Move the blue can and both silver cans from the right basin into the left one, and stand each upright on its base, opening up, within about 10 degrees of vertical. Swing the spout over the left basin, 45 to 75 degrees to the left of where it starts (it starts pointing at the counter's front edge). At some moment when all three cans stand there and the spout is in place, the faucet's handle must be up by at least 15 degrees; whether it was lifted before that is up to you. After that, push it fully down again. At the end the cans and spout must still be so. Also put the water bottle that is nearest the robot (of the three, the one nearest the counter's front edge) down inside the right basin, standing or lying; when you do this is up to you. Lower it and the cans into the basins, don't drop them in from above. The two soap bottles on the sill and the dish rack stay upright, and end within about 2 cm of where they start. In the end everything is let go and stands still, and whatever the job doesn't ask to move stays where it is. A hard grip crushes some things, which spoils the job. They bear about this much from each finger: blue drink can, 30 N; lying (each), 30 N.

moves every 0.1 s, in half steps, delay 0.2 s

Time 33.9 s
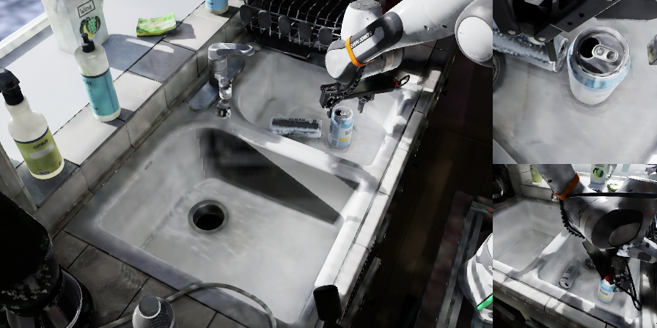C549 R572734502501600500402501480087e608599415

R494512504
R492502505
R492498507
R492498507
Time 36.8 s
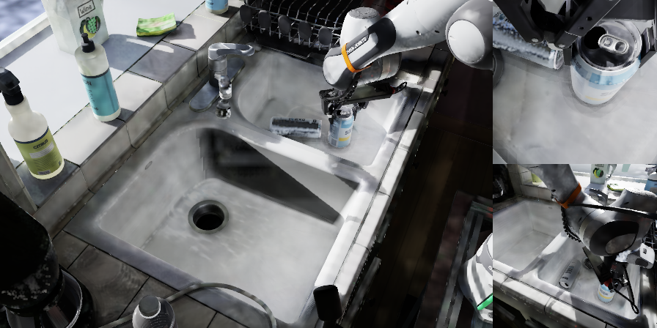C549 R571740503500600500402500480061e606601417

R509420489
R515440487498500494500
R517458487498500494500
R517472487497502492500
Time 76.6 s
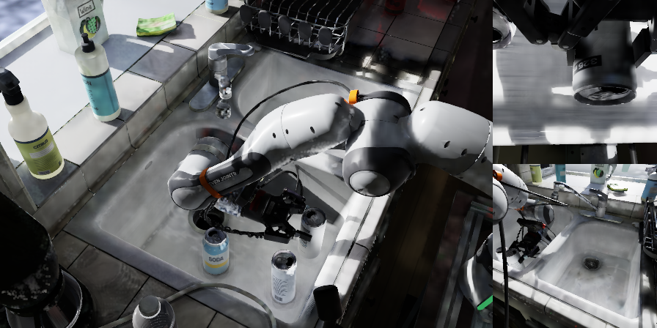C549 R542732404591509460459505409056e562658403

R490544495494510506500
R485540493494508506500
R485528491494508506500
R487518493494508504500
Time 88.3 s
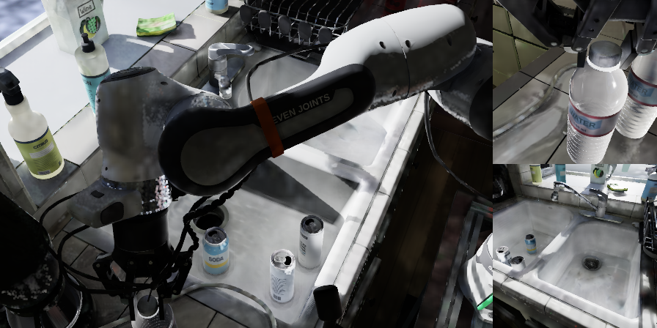C549 R465667324501586450600500502034e582606382

R502510504502500498471
R504510504502500498471
R502510502502500498471
R502510502
R502510502
R502510502
R502510502
R503492508
R503476512
R501456516
R497434518
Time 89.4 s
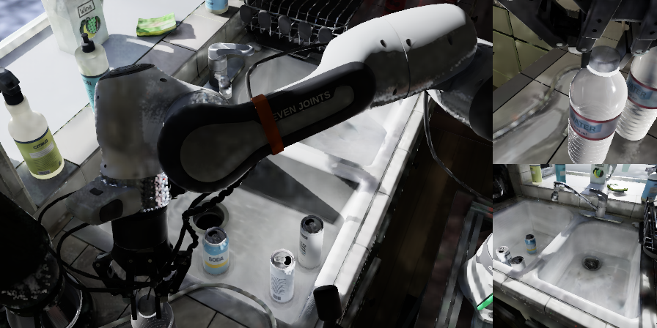C549 R465667324501586450600500503029e582606382

R493430517
R493434515
R493452511
R493468509
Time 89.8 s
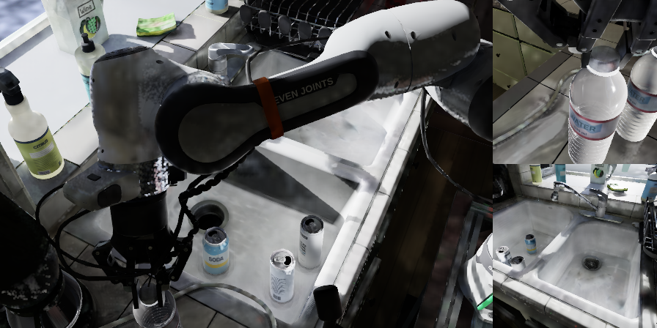C549 R466661326503586450600499504029e582606382

R492480505
R492486505
R492486503
R492486503
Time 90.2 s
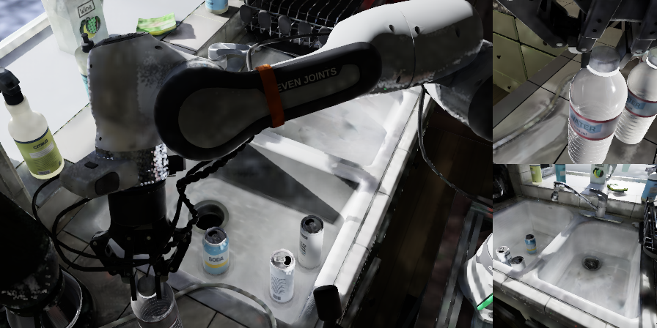C549 R466657327503586450600499504029e582606382

R494486502
R496490500
R500496498
R500500496
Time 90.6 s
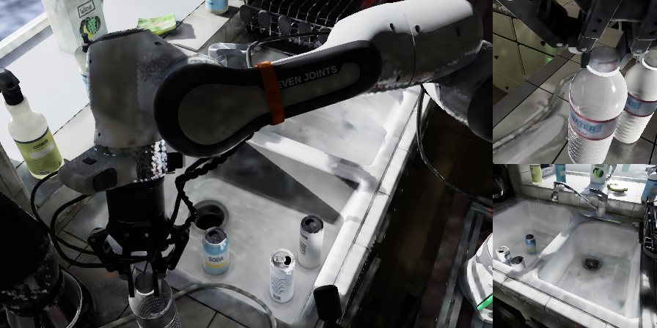C549 R465656328502587450600499503029e582606382

R502502496
hold
hold
hold
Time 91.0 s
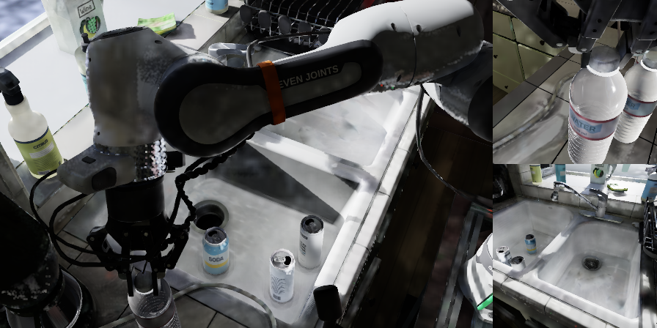C549 R465656328502587451600499502029e582606382

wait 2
R502482506
R505462510
R518446531502504502490
R530436550504506502490
R555436588508508501490
R577438618512512499490
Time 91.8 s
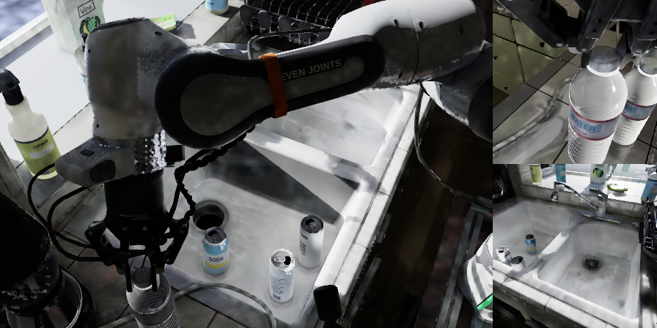C549 R465652329501587451600500502029e583606383

R597450647516514497490
R614464660518516497490
R623480665518516497490
R627490665516516497490
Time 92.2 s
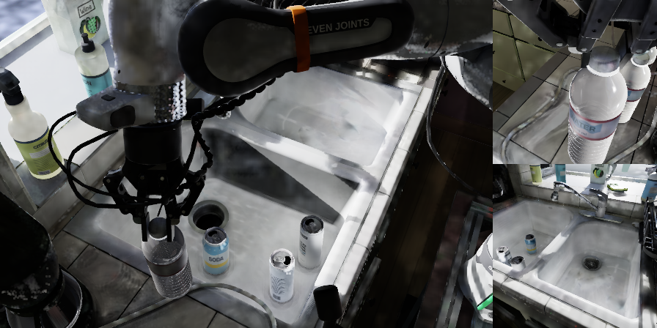C549 R471643346498590456600500495029e591599385

R629500665514516497490
R629504663512516497490
R628510659510518499490
R628512655510518499490
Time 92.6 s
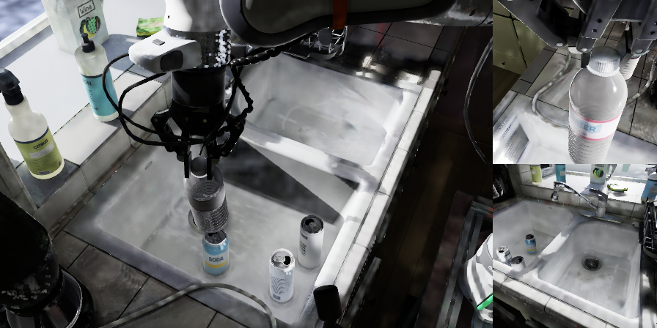C549 R485640371496594466599499486029e606591386

R628518651508518501490
R628520649508518503490
R626526649508520503490
R624530649508520505490
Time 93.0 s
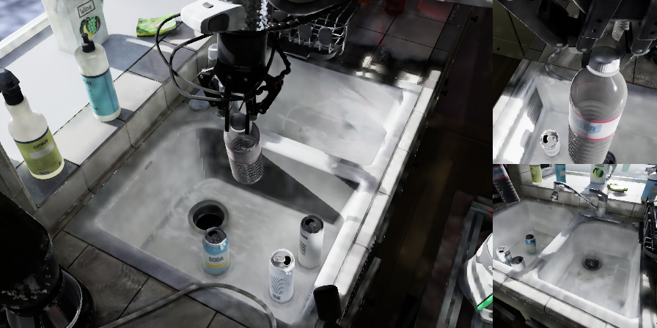C549 R500641396496596473597498475029e618586384

R620538649511520507490
R616544652511520509490
R614554648511520511490
R611560646509522511490
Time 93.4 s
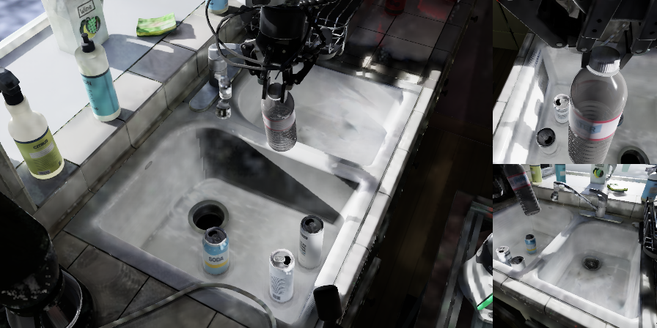C549 R516644420494597478593497463029e627584382

R611572638505522514490
R608584632501524516490
R603602620495524518490
R599616609492524521490
